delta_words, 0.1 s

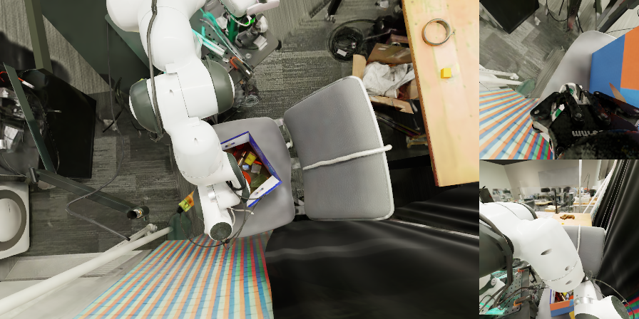R -130 1206 -29, -22 93 31, 75 -5 66, 20. Camera 942, 0 100 9, 100 0 0

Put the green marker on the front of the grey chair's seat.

R right 4 down 7 near 1 tipaway 1 ccw 1 tipright 2 close 20
